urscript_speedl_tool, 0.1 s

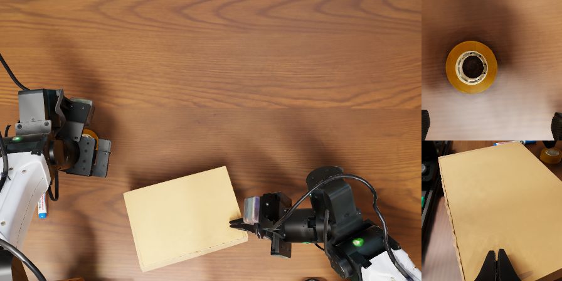R 67 795 121, -88 47 7, 7 -2 100, 0. L -225 836 267, 9 94 33, 98 -4 -18, 89. Camera 908, 3 94 33, 100 -3 0

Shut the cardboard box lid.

speedl(in_tool([0.007, 0.004, -0.002, 0.00, 0.00, 0.00]), a=5) # right
rq_move(255) # right
speedl(in_tool([-0.001, 0.004, -0.005, 0.00, 0.00, 0.00]), a=5) # left
rq_move(12) # left
